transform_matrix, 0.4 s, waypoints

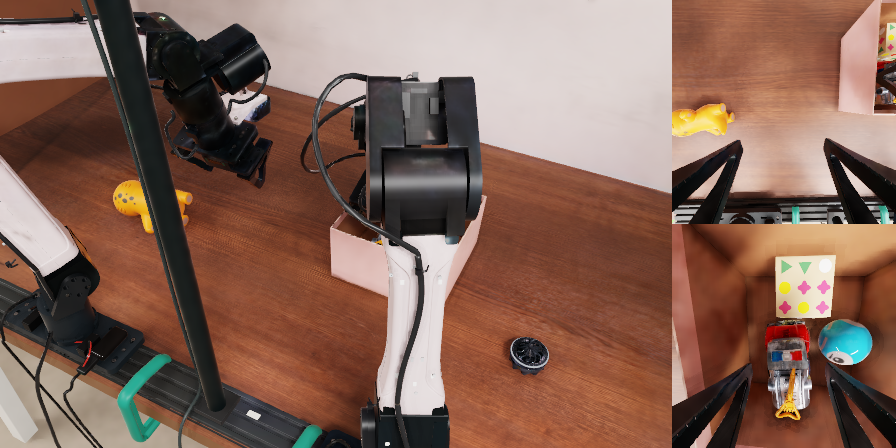R 352 -78 80, 28 3 -96, 3 -100 -2, 74. L 260 140 173, 35 0 -94, 0 -100 0, 85. Camera -318 -332 717, 66 35 -66, 46 -89 0
right matrix: 0.960 0.025 0.278 0.352 0.018 -0.999 0.028 -0.078 0.279 -0.022 -0.960 0.080; gripper: 0.074
left matrix: 0.936 0.001 0.352 0.260 0.000 -1.000 0.004 0.140 0.352 -0.003 -0.936 0.173; gripper: 0.085

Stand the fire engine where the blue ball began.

right matrix: 0.969 0.051 0.241 0.348 0.052 -0.999 0.006 -0.078 0.241 0.007 -0.971 0.057
left matrix: 0.936 0.001 0.351 0.260 0.000 -1.000 0.003 0.140 0.351 -0.003 -0.936 0.173
